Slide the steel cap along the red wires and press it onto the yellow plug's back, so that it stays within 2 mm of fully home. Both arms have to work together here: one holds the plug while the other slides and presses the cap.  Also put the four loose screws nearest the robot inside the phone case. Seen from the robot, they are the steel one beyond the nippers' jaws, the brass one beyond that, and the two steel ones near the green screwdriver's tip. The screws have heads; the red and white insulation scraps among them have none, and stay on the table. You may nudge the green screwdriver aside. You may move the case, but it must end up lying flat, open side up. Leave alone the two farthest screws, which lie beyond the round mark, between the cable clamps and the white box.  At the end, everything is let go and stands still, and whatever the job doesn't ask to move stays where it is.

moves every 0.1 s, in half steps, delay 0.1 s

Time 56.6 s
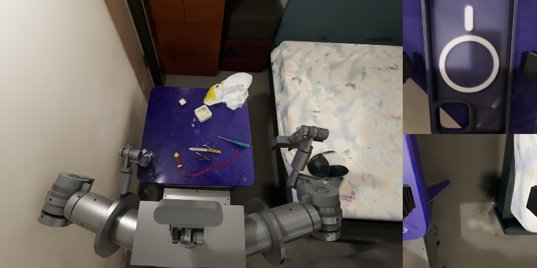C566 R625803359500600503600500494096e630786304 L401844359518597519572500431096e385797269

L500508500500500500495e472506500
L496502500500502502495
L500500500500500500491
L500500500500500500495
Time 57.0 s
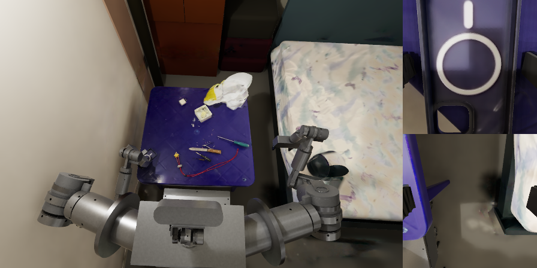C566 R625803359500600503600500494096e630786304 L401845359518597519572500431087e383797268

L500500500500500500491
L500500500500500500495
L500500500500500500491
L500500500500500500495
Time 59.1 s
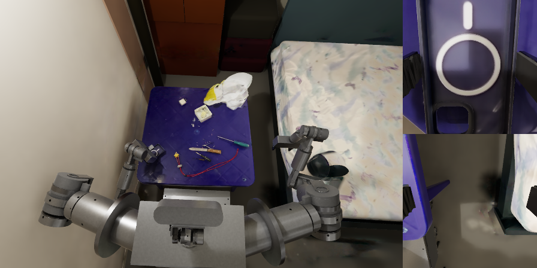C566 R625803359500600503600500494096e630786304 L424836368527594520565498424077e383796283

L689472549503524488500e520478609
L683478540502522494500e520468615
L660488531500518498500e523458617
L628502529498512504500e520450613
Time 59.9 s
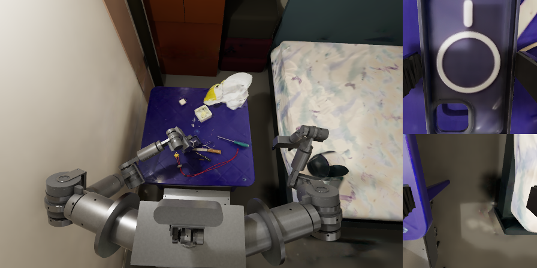C566 R625803359500600503600500494096e630786304 L479838384528595513554495416077e391777328

L484516563503484512500e507450558
L481510553503486510500e506462542
L488504535500492506500e505476524
L495500514e500492508
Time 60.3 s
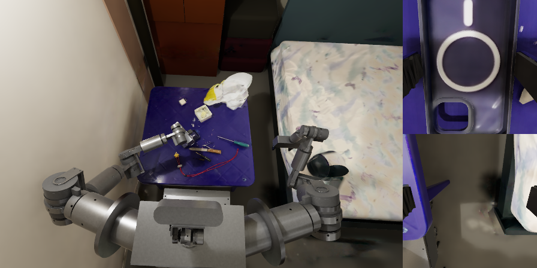C566 R625803359500600503600500494096e630786304 L476840395520597516562500422077e393769338

hold
hold
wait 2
L500510500
L500518500
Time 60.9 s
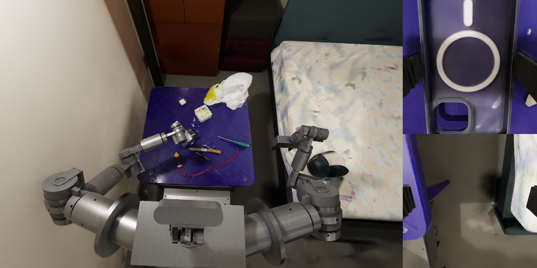C566 R625803359500600503600500494096e630786304 L476841396520597516562500422077e393768338

L500518498
L500512498
L500508500
L500510500
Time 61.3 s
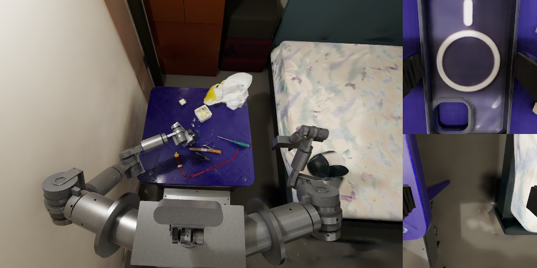C566 R625803359500600503600500494096e630786304 L476844396520597516562500422077e394768338

L500506498500500500519
L500502498500500500519
L500500500500500500505
hold
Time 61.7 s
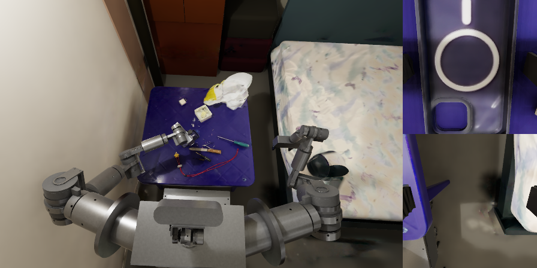C566 R625803359500600503600500494096e630786304 L476845395520597516562500422095e394768338

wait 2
L500488500
L500476500
L500472502
L500472502
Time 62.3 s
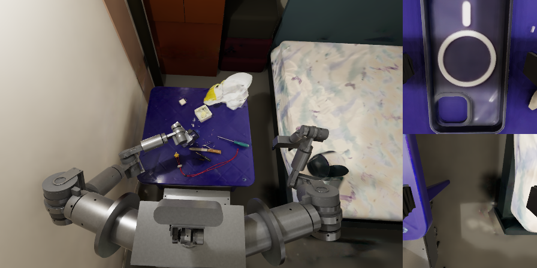C566 R625803359500600503600500494096e630786304 L476841395520597516562500422095e393768338

L502474502
L502486500
hold
hold
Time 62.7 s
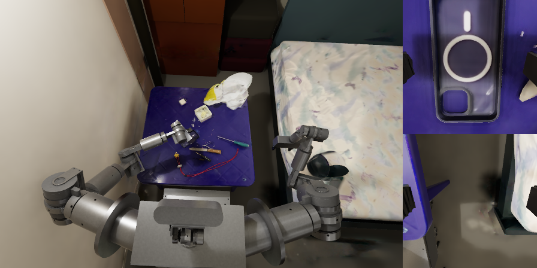C566 R625803359500600503600500494096e630786304 L476837395520597516562500422095e393767339

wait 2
L498496504e498502500
L497488510500492498500e502502498
L495478518498484496500e508502496
L489472527496478496500e514500495
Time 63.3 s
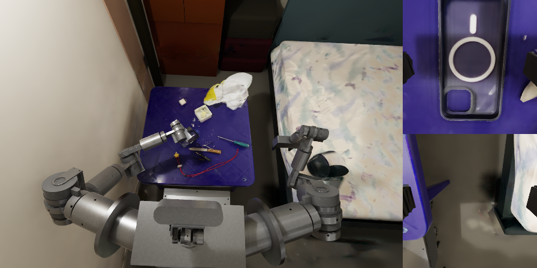C566 R625803359500600503600500494096e630786304 L475836397520597516566499425095e394767339

L484466529494472496500e518500493
L477466527492466494500e522500491
L473472524488462495500e523502489
L465480514484458497500e529500486
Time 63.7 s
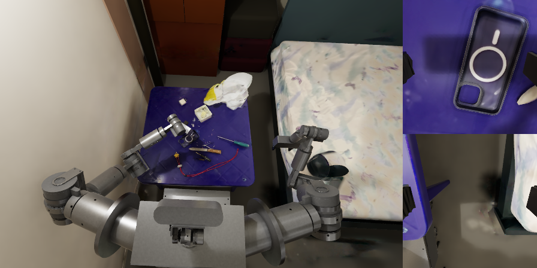C566 R625803359500600503600500494096e630786304 L469828404519597515584492446095e398768337

L462488502480456497500e531502484
L461500486476456497500e533502482
L462508470472456500500e535502480
L465518456468458500500e537500480
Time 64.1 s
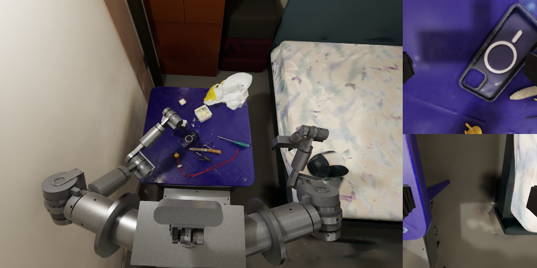C566 R625803359500600503600500494096e630786304 L459828402515599503597485481095e405768333

L473524441466462502500e537500478
L478526429464464504500e535498478
L486526421464468504500e535498478
L493524418464474506500e533498478
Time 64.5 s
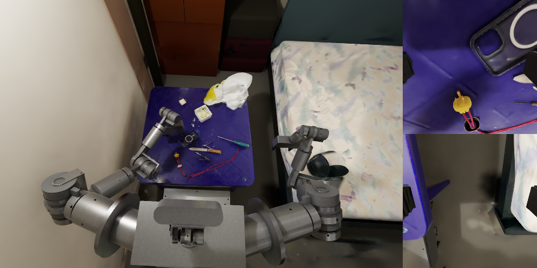C566 R625803359500600503600500494096e630786304 L453834386515597480598488514095e413768328

L498518420466478506500e529496480
L500514426472482506500e525498481
L503510438476488505500e519500483
L503506454482492503500e513498489
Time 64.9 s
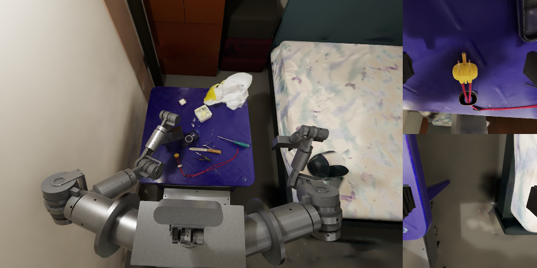C566 R625803359500600503600500494096e630786304 L452837372514591462596497528095e418768324

L503502474492496502500e510500491
L501502490e504500496
hold
hold
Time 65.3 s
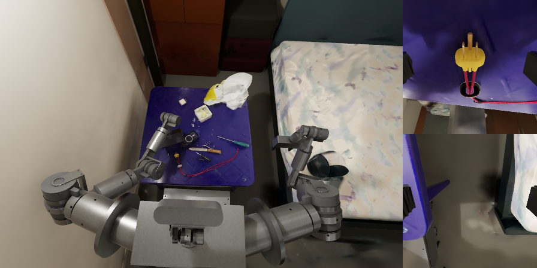C566 R625803359500600503600500494096e629786304 L452838367514589457595500531095e420768323

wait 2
R494502502e496500500
R477510511e488502501
R453520521502496498500e476504501
R429528528504494498500e464506502
R406534535504494498500e454506505
